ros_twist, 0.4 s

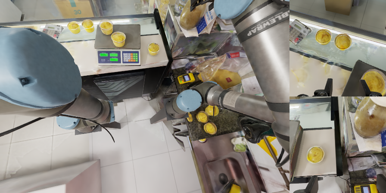R 377 -365 420, 48 -1 -88, 0 -100 0, 87. L 593 229 380, 45 13 -88, 31 -95 1, 44. Camera -113 -3 746, 29 -12 -95, -15 -99 7

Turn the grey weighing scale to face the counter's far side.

right_twist: {linear: {x: 0.000, y: 0.000, z: 0.000}, angular: {x: 0.00, y: 0.00, z: 0.00}}
right_gripper: {position: 0.088}
left_twist: {linear: {x: 0.005, y: -0.025, z: -0.016}, angular: {x: -0.04, y: 0.04, z: 0.08}}
left_gripper: {position: 0.044}
